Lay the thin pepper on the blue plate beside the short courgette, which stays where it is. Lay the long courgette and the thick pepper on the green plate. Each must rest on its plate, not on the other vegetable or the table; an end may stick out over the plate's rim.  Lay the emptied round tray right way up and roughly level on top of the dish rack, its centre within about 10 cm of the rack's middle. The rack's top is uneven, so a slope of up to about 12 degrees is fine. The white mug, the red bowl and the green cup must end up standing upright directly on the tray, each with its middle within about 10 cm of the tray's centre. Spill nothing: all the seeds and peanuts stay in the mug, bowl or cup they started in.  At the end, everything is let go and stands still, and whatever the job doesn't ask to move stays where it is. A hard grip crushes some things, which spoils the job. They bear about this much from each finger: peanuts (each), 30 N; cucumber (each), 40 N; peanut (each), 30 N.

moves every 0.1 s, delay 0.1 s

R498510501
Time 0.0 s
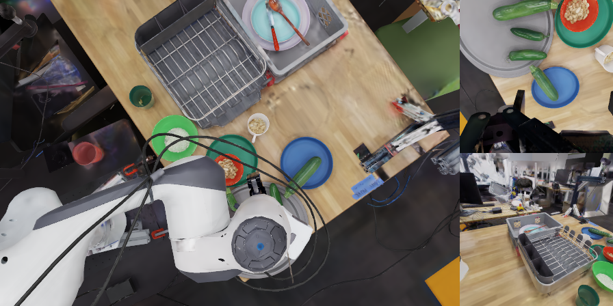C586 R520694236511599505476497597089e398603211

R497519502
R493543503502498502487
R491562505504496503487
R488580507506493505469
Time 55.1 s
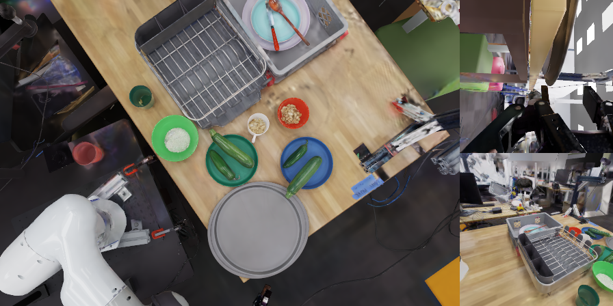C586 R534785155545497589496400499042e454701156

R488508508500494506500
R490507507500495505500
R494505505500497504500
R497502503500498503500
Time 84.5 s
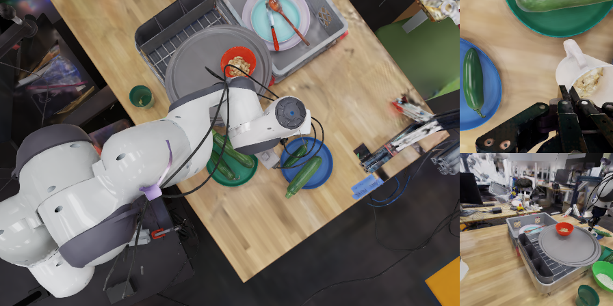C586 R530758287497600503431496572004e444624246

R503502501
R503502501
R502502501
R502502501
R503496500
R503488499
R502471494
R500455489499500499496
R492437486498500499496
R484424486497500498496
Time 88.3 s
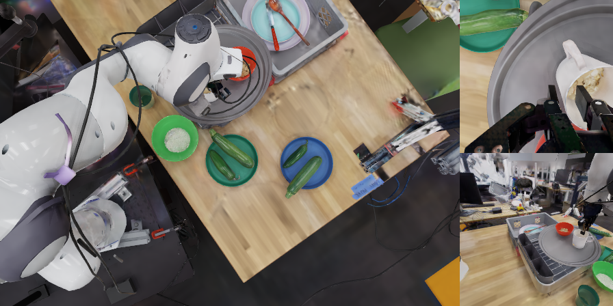C586 R490740314506599490431511572027e421611243

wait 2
R499490501
R499481501
R492470502
R484463502
R464465501500498503500
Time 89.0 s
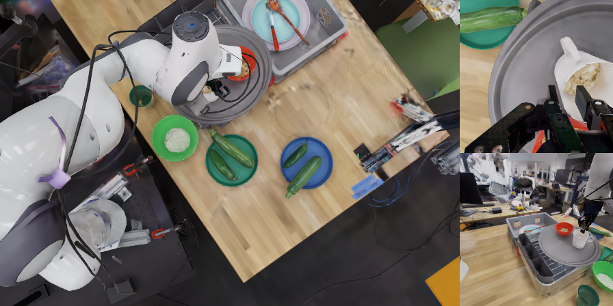C586 R490736315507599492431511572027e420610241

R446471500501497504500
R427491497503495506500
R413508495504494508500
R409527493506493509500
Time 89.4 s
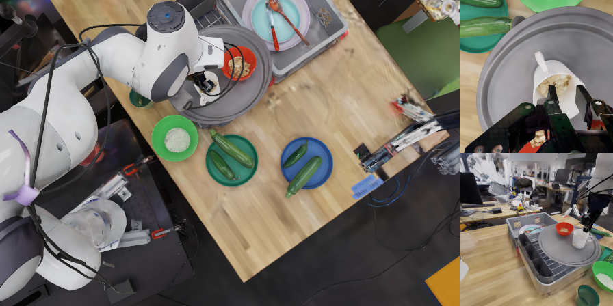C586 R477729317506600493428509569027e414607235

R412539493508493509500
R419549492508493510500
R425555492508492510500
R439555493507493508500
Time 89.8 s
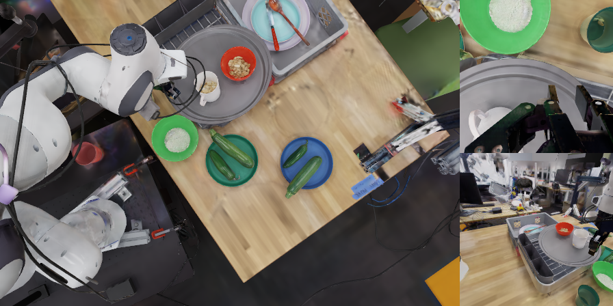C586 R451741315499600499423499564027e408606232

R450555496506494507500
R467547500504496505500
R480540503503497504500
R491526505502498503500
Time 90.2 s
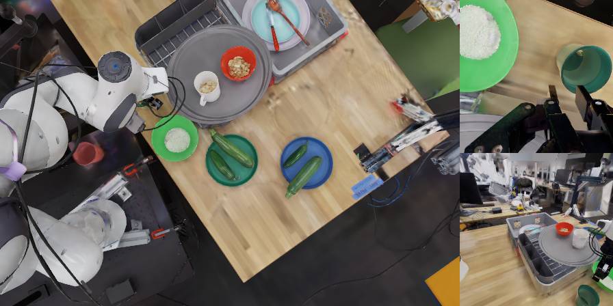C586 R436756313494600504420492560027e408607236

R496515506501498502500
R499507506
R499503507
R499502507
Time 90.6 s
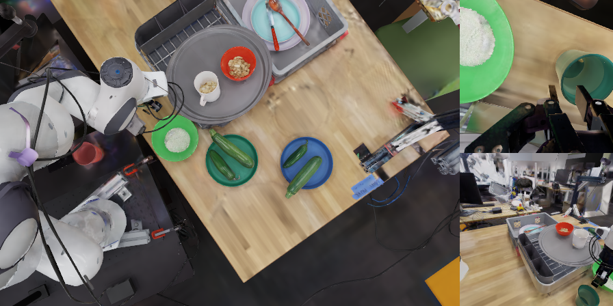C586 R435760312493600505420492560027e410608240

R499502507
R499502506
R500502505
R501502503
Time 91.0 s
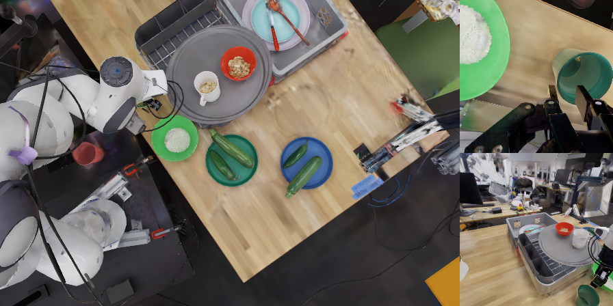C586 R434760313492600506419490559027e410608241

R502502501
hold
hold
hold
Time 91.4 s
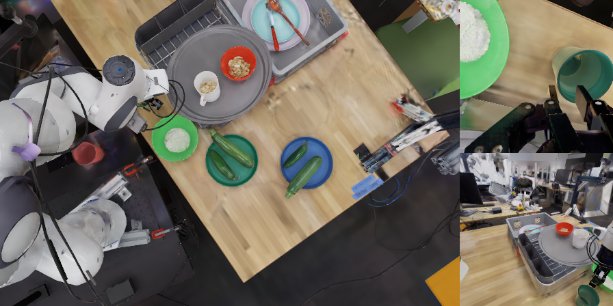C586 R434761314492600506419490558027e411609242

hold
R499499499
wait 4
R498508499
R498518498
R497529499
R497538500
R496536501
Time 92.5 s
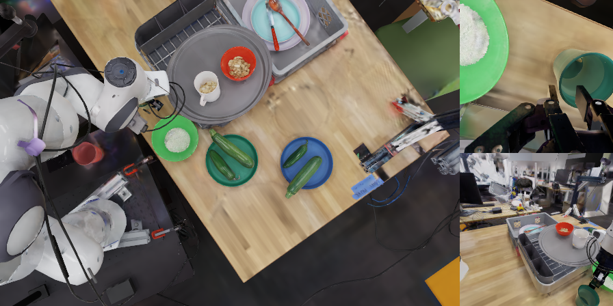C586 R434765314491599505420490559027e412610245

R496530503
R498519505
R499510506
R500504506
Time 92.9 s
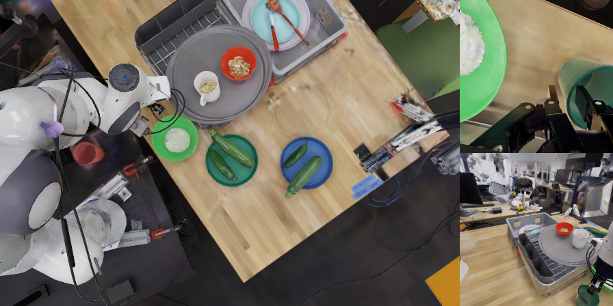C586 R433773313491600504420491559027e415614251

R499502505
R499502505502500500474
R499502504501500500474
R499503503501500500477
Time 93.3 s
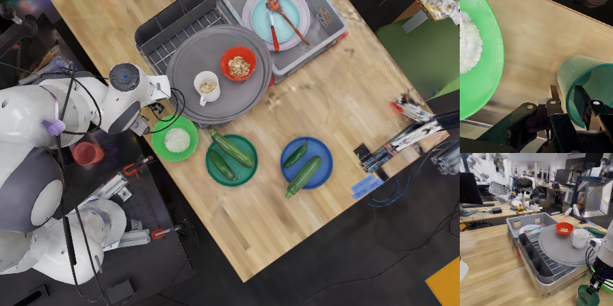C586 R433773314492600505420490559019e415614252

R501502501500500500487
R502495500500500500495
R502488500
R501473500
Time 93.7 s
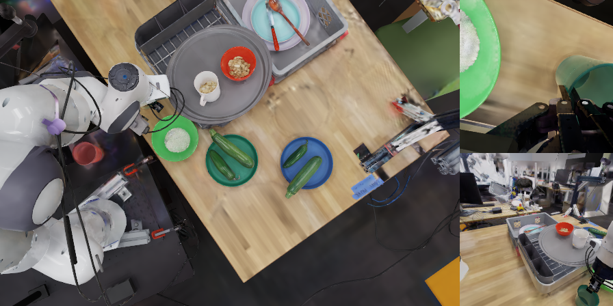C586 R433773314492599506420490559005e415614252

R500459499
R499453497
R499452494
R499464491
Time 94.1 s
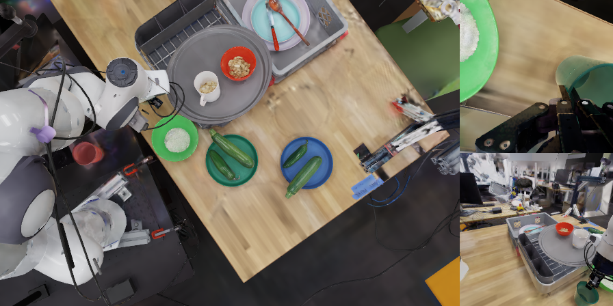C586 R433766317491599507419489558005e413612248

R500476488
R500487485497501499496
R500492485497501499496
R500494486497501499496
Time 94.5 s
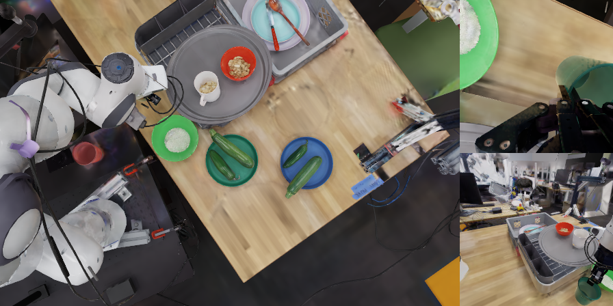C586 R433760317491599508419488557005e410609242

R500493488497501499496
R500493490
R499493493
R498495497
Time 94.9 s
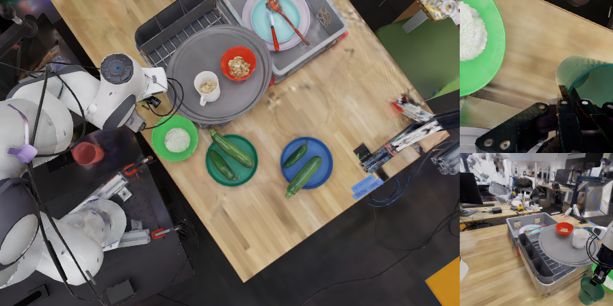C586 R434759315491599506419490558005e410608241

R498498499
hold
R499502501
R499502502
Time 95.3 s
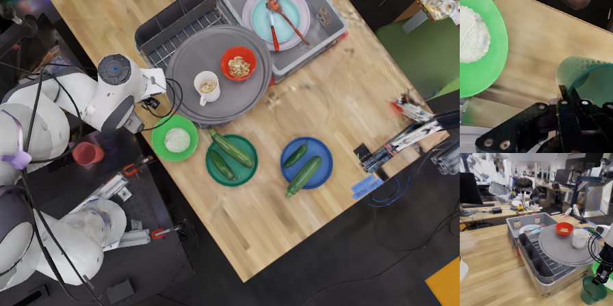C586 R433758314492600505419490558005e409607239

R500502502
R500502502
R500502502
R501502502
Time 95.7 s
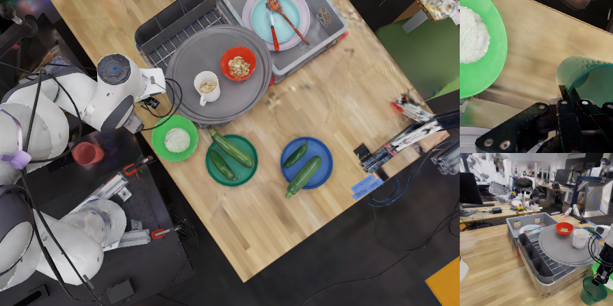C586 R433758314492600505419490558005e409607238

R501502502
R501502502
R501496502
R501489503
R505473505
R510457507
R520442512498500499496
R529432516498500497496
R539433521497501496496
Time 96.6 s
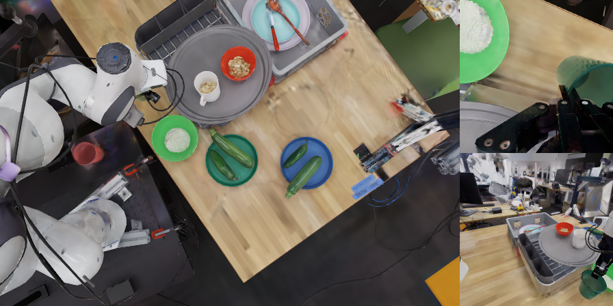C586 R436749317492600504419491558005e407606234

R546438525497501496496
R553450528496501497496
R558461532495500497496
R563475536495500498496
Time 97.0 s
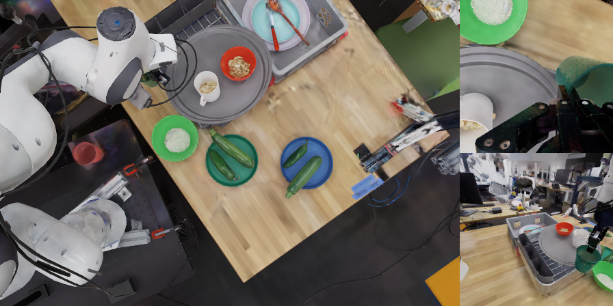C586 R449730324496600502419496559005e407605231

R566486541494500498496
R568501543494499498496
R570511544494499498496
R564524540495498499496
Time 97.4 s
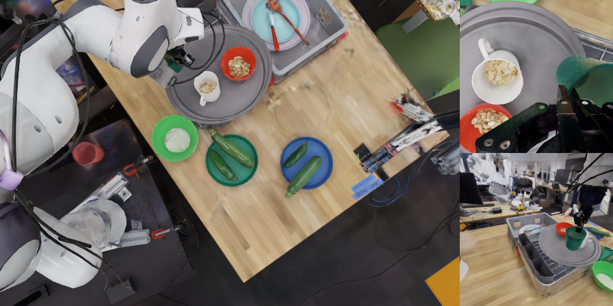C586 R468723333500600498420502560005e414609239

R558531536496498500496
R542536527497497501496
R528536520498497502496
R515534513499496502496
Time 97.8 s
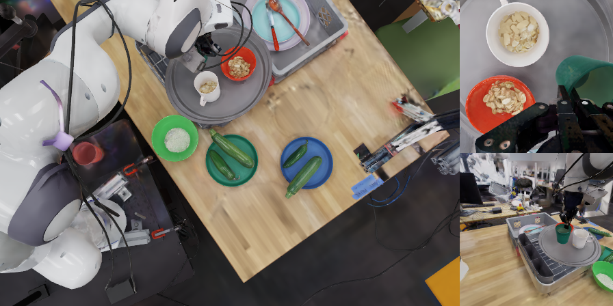C586 R483732341502600494421505561005e423616252

R508532510500496501496
R505524509501496500496
R504519508502496500496
R504511508502497500496
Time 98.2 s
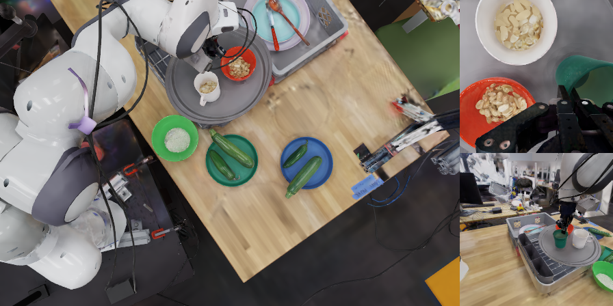C586 R485741341501600491421506561005e427621257

R504505508503497500496
R503502507503497500496
R503501507503497500496
R503501506502497500496
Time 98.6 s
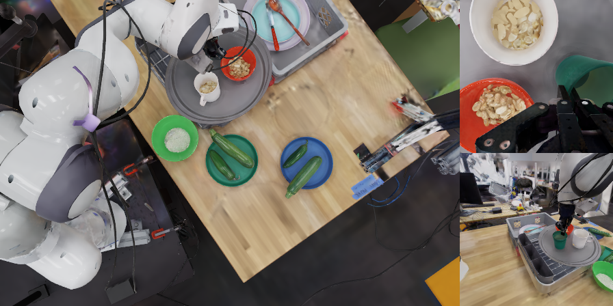C586 R485743342501600491421506561005e428622258

R503501506502497500496
R502501505502497500522
R502502504502498501522
R500502503501498501520
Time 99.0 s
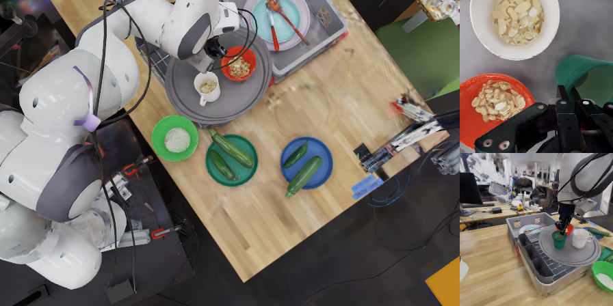C586 R486743343502600493420506560011e428622258

R499502502500499501511
R498501502
R498501501
hold
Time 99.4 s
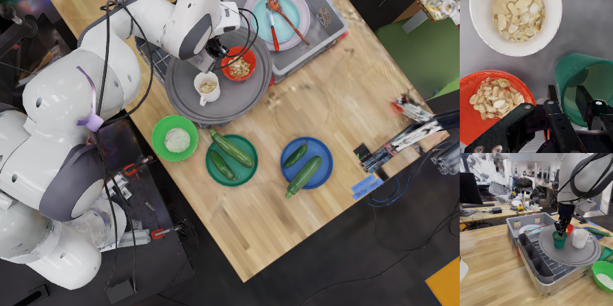C586 R486743343501600493419505558027e428622258

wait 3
R499492500
R499485500
R499468500
R497453498
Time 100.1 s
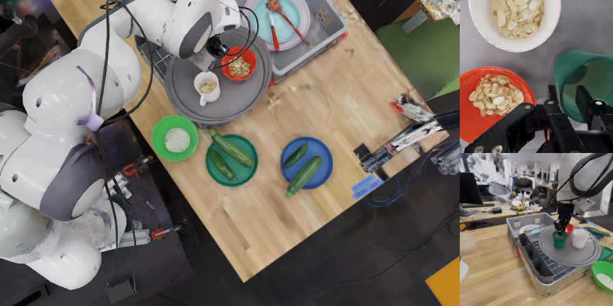C586 R487742344502600494419505558027e428622258

R496443496
R495439494
R494449493
R494461493
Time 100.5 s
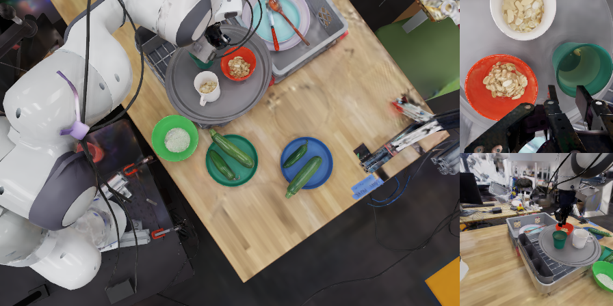C586 R488728346502600494419506559027e426619255

R493477493
R494489494
R494496494
R494497494
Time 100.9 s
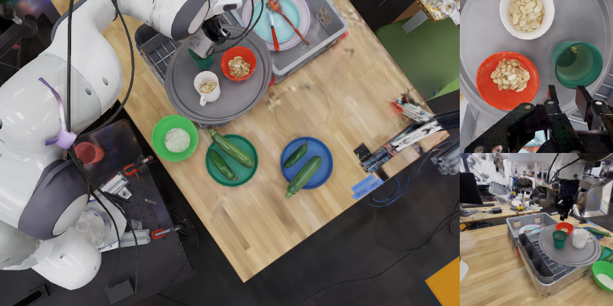C586 R487721345502600494419506559027e425617253

R494497494
R494497495
R495497495
R496497497
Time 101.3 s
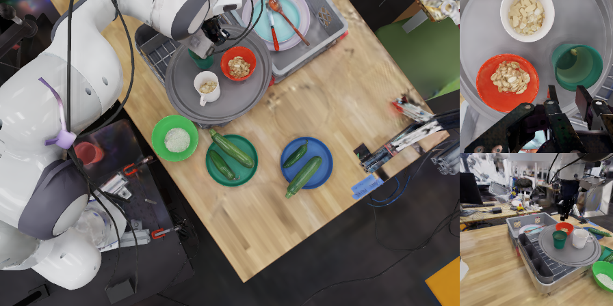C586 R487721345502600493419506558027e425617253

R497497497
R498498498
R498499498
R499501498
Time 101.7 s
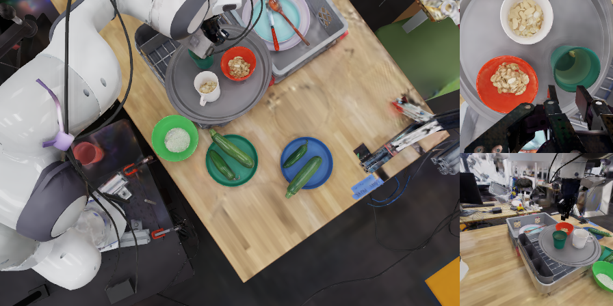C586 R486720344501600493419505559027e424617252

R499502499
hold
hold
hold
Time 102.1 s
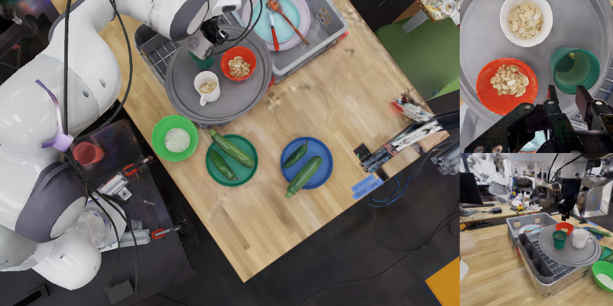C586 R486720344501600492419505559027e424617252

hold
hold
hold
hold
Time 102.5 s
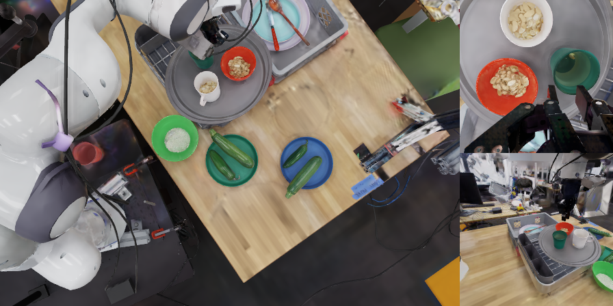C586 R486720343501600492419505559027e424617252

hold
hold
hold
hold
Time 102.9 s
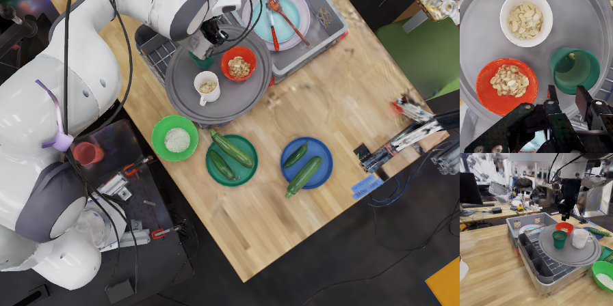C586 R486720344501600492419505559027e424617252

hold
hold
hold
hold
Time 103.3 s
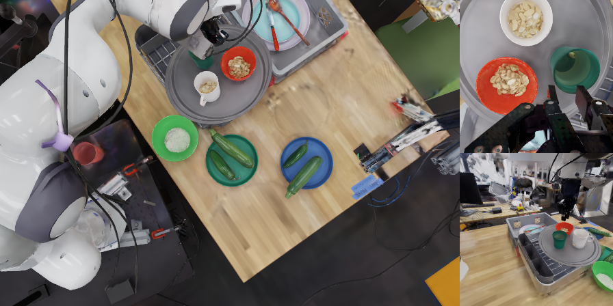C586 R486720344501600493419505559027e424617252

done
